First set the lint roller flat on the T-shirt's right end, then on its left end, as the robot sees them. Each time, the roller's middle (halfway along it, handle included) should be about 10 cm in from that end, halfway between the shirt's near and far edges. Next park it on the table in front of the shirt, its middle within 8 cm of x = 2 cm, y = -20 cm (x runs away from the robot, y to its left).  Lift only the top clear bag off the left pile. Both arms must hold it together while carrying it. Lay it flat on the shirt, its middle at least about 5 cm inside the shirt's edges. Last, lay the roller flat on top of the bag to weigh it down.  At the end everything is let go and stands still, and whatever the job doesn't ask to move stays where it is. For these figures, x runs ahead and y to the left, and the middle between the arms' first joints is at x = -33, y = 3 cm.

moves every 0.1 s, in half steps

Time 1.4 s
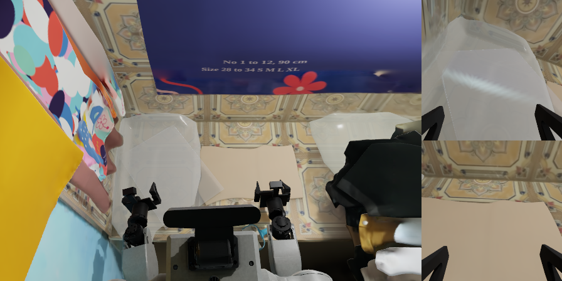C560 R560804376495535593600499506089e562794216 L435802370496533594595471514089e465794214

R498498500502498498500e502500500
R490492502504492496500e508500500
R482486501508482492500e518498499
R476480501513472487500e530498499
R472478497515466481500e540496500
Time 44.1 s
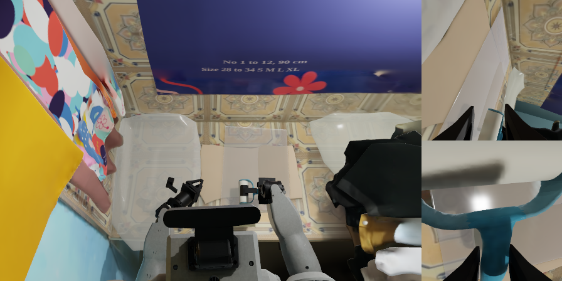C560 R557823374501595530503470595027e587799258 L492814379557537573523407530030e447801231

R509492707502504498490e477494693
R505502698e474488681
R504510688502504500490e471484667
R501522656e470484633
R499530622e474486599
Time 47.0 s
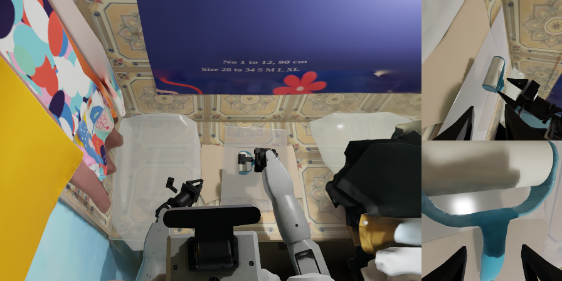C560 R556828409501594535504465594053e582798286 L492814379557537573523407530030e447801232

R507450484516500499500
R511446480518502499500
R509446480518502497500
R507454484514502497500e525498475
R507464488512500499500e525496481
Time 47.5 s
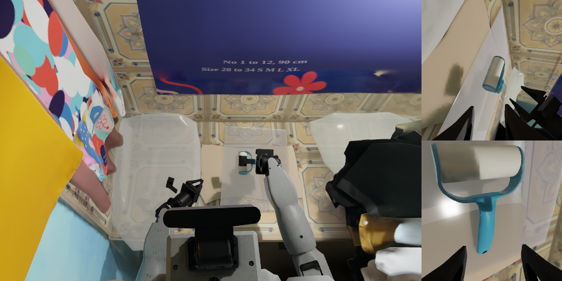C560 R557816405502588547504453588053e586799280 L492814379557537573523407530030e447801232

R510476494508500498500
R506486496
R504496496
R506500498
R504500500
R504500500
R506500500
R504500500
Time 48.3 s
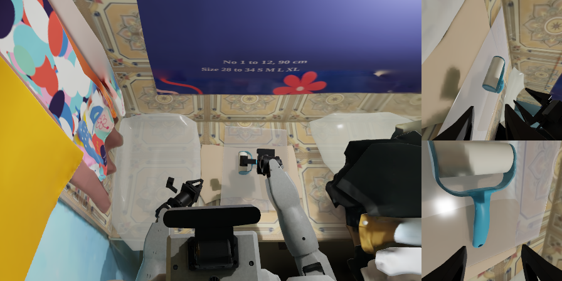C560 R557813404503587550504450587053e588798279 L492814379557537573523407530030e447801232

hold
hold
hold
hold
hold
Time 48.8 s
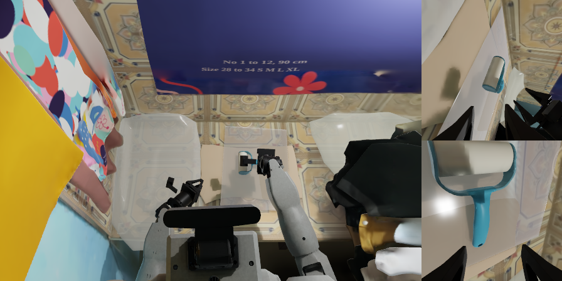C560 R558813404503587550504450587053e588798279 L492814379557537573523407530030e447801232

hold
hold
hold
hold
hold
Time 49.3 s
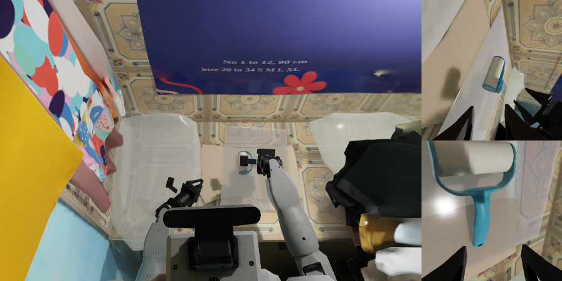C560 R558813404503587550504450587053e588798279 L492814379557537573523407530030e447801232

hold
hold
hold
hold
hold
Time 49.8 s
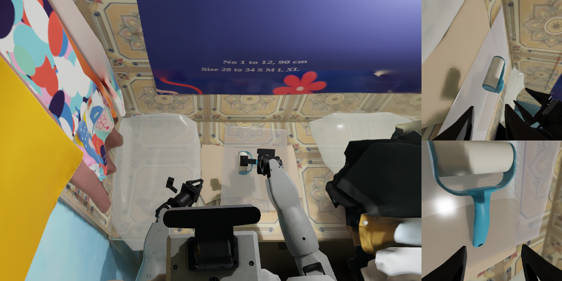C560 R558813404503587550504450587053e588798279 L492814379557537573523407530030e447801232

done
